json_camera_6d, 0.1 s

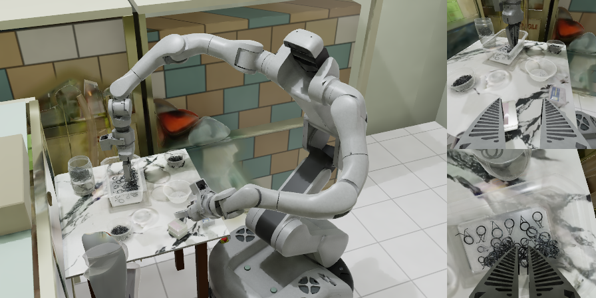R -401 118 2020, 0 83 56, -3 -56 83, 16. L -136 225 1754, -46 18 87, 80 -34 49, 79. Base. Camera 1276, 0 -83 -56
{"right": {"position": [-0.401, 0.118, 2.020], "rotation": [-0.999, 0.015, -0.028, -0.032, -0.562, 0.827], "gripper": 0.016}, "left": {"position": [-0.136, 0.225, 1.754], "rotation": [-0.382, -0.924, -0.010, 0.801, -0.337, 0.494], "gripper": 0.079}, "base": [0.000, 0.000, 0.000]}

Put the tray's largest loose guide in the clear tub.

{"right": {"position": [-0.401, 0.121, 2.021], "rotation": [-0.999, 0.016, -0.029, -0.033, -0.562, 0.827], "gripper": 0.016}, "left": {"position": [-0.135, 0.225, 1.754], "rotation": [-0.382, -0.924, -0.010, 0.802, -0.337, 0.494], "gripper": 0.080}, "base": [0.000, 0.000, 0.000]}
